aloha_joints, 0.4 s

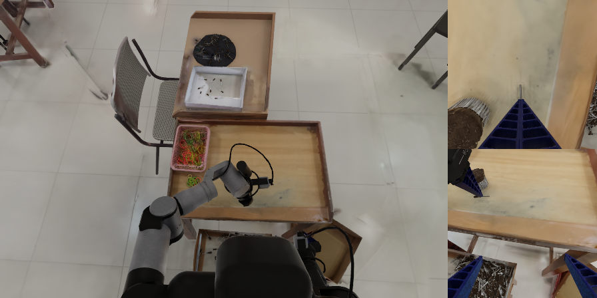R joints 49 -22 15 -143 -7 30 -88, 238 -212 104, 80 14 -58, 18 -98 0, 103. L joints -69 16 -64 -59 68 62 116, 412 -64 29, 6 -33 -94, -98 -18 0, 2. Camera 73 36 1221, 42 1 -91, 2 -100 0
[-1.198, 0.287, -1.125, -1.025, 1.181, 1.080, 2.017, 0.02, 0.848, -0.388, 0.255, -2.489, -0.123, 0.515, -1.543, 1.00]

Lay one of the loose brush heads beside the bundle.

[-1.207, 0.227, -1.120, -0.903, 1.196, 1.048, 2.080, 0.00, 0.848, -0.388, 0.255, -2.489, -0.123, 0.515, -1.543, 1.00]
